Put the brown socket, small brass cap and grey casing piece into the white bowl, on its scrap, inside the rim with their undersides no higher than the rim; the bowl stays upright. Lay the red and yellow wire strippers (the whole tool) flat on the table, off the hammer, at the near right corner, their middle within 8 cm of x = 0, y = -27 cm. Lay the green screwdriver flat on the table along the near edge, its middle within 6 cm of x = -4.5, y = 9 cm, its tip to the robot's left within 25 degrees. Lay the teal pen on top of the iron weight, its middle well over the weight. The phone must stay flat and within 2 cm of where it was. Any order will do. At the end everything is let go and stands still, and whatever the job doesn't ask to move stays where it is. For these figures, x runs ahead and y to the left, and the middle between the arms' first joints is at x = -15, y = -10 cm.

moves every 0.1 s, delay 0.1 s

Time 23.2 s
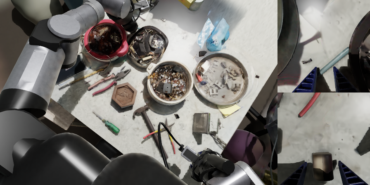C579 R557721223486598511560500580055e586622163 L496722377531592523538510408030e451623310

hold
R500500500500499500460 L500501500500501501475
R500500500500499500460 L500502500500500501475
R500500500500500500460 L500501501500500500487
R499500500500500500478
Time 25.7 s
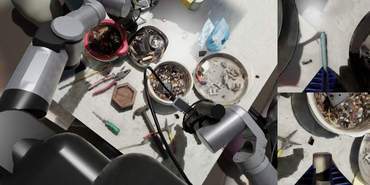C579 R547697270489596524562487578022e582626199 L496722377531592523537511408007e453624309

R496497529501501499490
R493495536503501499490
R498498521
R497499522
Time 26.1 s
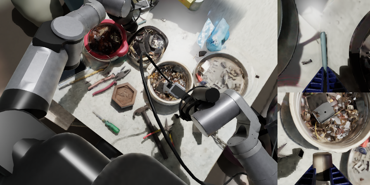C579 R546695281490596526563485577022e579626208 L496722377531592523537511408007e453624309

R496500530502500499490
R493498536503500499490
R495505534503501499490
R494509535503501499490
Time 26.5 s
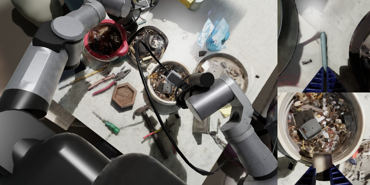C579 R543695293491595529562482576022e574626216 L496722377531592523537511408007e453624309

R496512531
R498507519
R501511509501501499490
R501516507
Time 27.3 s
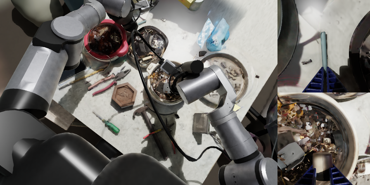C579 R541705306492594533563479575022e565628223 L496722377531592523537511408007e453624309

R500507501
R501506500
R501507499
R501507500
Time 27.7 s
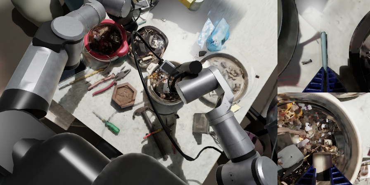C579 R541708306492594533563479575022e564629224 L496722377531592523537511408007e453624309

R501507500
R501505500
R501503500
hold
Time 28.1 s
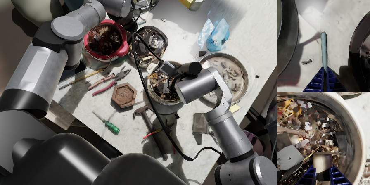C579 R541710306492594533563479575022e563630224 L496722377531592523537511408007e453624309

hold
hold
R500500500501500499525
R500500500501500500525
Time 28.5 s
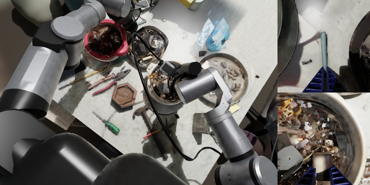C579 R542710306493594533563479575024e563630224 L496722377531592523537511408007e453624309

R499500499500500500520
hold
hold
hold
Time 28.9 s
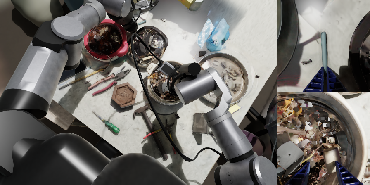C579 R541710306493594533563479575045e563630223 L496722377531592523537511408007e452623309

hold
R500491500 L500491499
R499482499 L500482499
R496472493499492500500 L499467494501499500500
R494468485496485498500 L501456486500496500500
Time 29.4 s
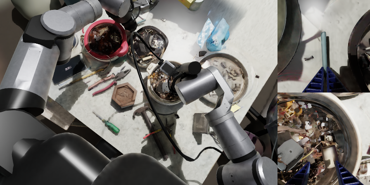C579 R541706305493594532562479576045e565629223 L495717376530593523540510409007e446619312

R493476480497485498500 L501461477500498500500
R490486477498487499500 L501471471500499500500
R491492472497488499500 L497477470500498500500
R489494472497487499500 L498481468500498500500
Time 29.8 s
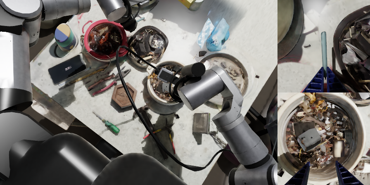C579 R538697296489596526545481587045e570625221 L494703368528593525546510412007e432604316

R489497471497487499500 L497487464500497500500
R489499471497488499500 L496490463500497500500e479490496
R490501471497488500500 L495494463500498500500e481495496
R490503471497488500500 L496497462499497500500
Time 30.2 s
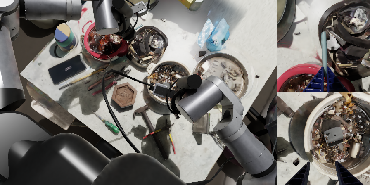C579 R534696285486597520528484595045e574624217 L492698355526593527551511415007e424597316

R490504470497488500500 L495499461499497500500
R493502482498492500500 L498499477
R494504482498493501500 L497501477500499500500
R492506477498490501500 L494501472501497500500
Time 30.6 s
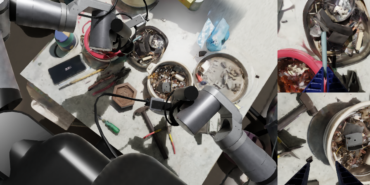C579 R531697276484598515515487598045e576625213 L490698342525593528554510417007e420596315

R490508471498488501500 L494503461499497500500
R493505483499492500500e501506492 L496502476
R494508484498493501500e500507493 L496501477500499500500
R492512480498490501500 L494502472501497500500
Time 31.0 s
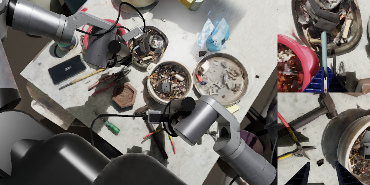C579 R528700268482598510501490599045e578626209 L488699331524593529558510419007e418597314

R492515474498488501500 L494504461499497500500e495513497
R494509484499493501500 L497503476e496510498
R495509486499493501500 L498501477500498499500
R493512482499490501500 L496501472501496499500
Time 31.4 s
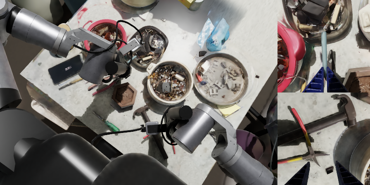C579 R525704260480598506488492599045e578628206 L485700320522593530561511422007e417601313

R493516476498489502500e505496495 L495504460499497500500
R495510485499494501500e505491500 L497503476
R500503494 L497502476500499500500
L495502472501497500500
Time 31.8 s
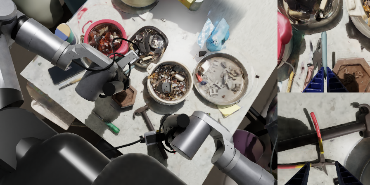C579 R523709254478597502478493597045e580627205 L484701310521593532565511425007e418605313

L494504463499497500500
Re503491506 L496502477
Re503488507 L497502481499499500500e500515496
L498501483e501516495
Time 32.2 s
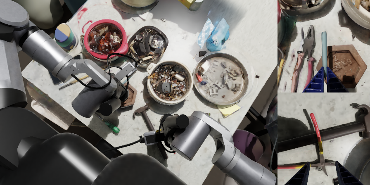C579 R523708254478597502478493597045e580625206 L482702299519593532568511427007e421612313

L499501482499498499500
L499500487
L498501489
Re502488507 L498501491500499500500
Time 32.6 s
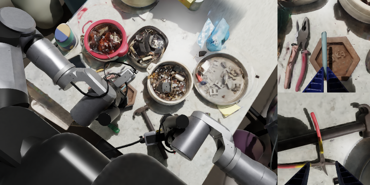C579 R523708254478598502478493597045e581624206 L481703293519593532569510429007e421617311

Re502487508 L499500492
L499500493
L499500493
L499501493500499500500
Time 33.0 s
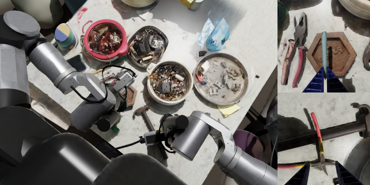C579 R523708254478598502478493597045e581621208 L480703290519593533570511429007e423619311

L500500495
Re501492506 L499500497
Re501492505
hold
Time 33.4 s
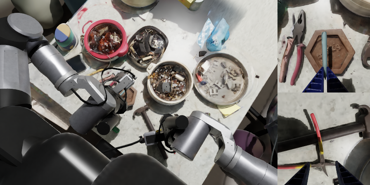C579 R523708254478597502478493597045e581620209 L480703288518593533571511430007e423621310

hold
hold
R499509500499498501483 L501506500
R498516500499497501483 L502512500
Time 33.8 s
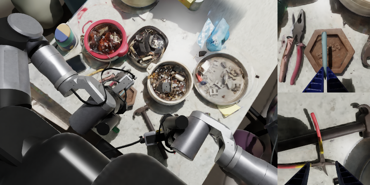C579 R523709254478597502477493597042e581620209 L480703288519593533571511430007e423621310

R499518500500498500490 L501514499
R499515500500498500500 L501511500
R499512499e498496507 L501509500
R500508500500499500500e499492509 L501506500
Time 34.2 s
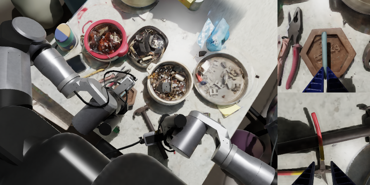C579 R522715254477597501474493596029e580622210 L480708288519593533571511430007e424623309

R502506500 L501505499
R501506500 L501505500
R500507501 L501506500
R501508501 L501506500
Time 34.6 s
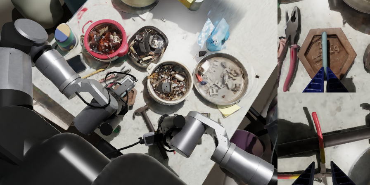C579 R522717253477597500473493596029e580620211 L481710288519593533571511430007e424625309

R501508500e498494508 L501506499
R501505500e499491509 L500504500
R502502501 L500502500
hold
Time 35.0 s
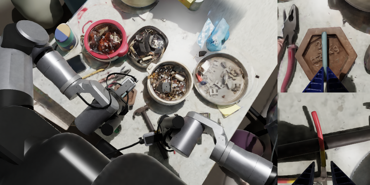C579 R522720253477597500473493596029e579619213 L481712288519593533571511430007e424626308

hold
hold
R500500500500500500471 L500501500500500499527
R500500500500500500471 L500501500500500499527
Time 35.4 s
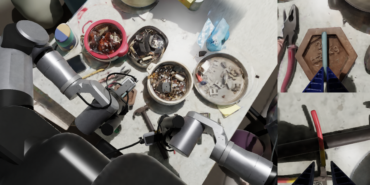C579 R522720253477597500473493596022e579619213 L481712288519593533571510430011e424626308

R500500500500500500485 L499500500500500500517
R500500500500500500493
R500500500500500500492
R500500500500500500492
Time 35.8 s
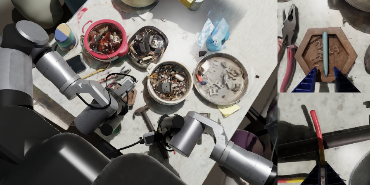C579 R522720253477597500473493596009e579619213 L481712288519593533571510430032e424625308

hold
R500491500 L500490501
R500481499 L499481501
R505478489500500497492 L495477511499503502500
R509480478500499494492 L488477521498507504500
R508484475500499494492 L490479524498507504500
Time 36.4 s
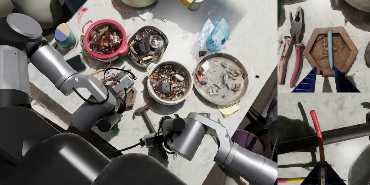C579 R524713250480598500474494596009e581615212 L478705290517594531568511427032e421619310

R508492472501499495492 L488488525498506503500
R511499468501499495492 L486494529498506502500
R512502463499499495492 L480497533498505504500
R506501477 L489497522499503502500
